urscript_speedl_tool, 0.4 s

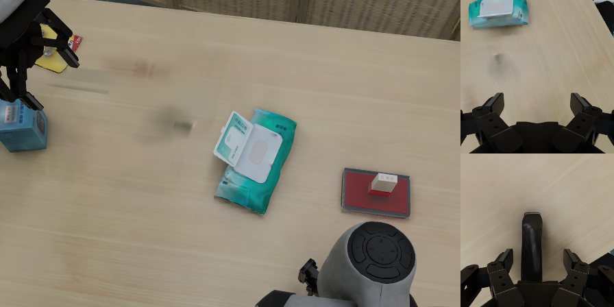R 163 843 140, 2 100 0, 72 -2 -69, 62. L -276 671 452, 37 91 -20, -49 0 -87, 80. Camera 893, 0 90 44, 100 0 0

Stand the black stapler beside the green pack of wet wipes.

speedl(in_tool([-0.001, -0.001, 0.001, 0.00, 0.00, 0.00]), a=5) # right
rq_move(57) # right
speedl(in_tool([0.000, 0.000, 0.000, 0.00, 0.00, 0.00]), a=5) # left
rq_move(1) # left
